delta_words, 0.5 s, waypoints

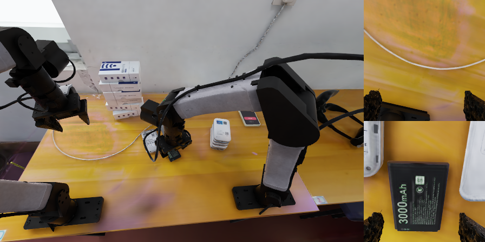R -2 527 269, 2 100 -1, 86 -2 52, 70. L -316 392 283, 1 100 0, 92 -1 38, 76. Camera 553, 4 78 62, 100 -6 0

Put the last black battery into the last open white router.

R left 2 down 12 away 1 tipaway 1 cw 1 tipleft 1 close 1 L right 0 close 1
